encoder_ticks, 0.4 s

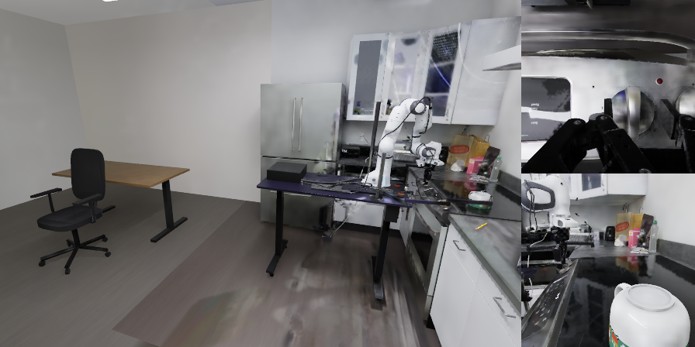R joints -7 11 27 -156 -8 163 29, 353 160 16, -6 3 -100, 3 100 3, 50. Camera -268 -2271 687, -32 91 -27, 94 33 0
1974,2173,2352,278,1952,3905,2380,50

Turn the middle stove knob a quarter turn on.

1977,2171,2349,275,1946,3912,2382,10
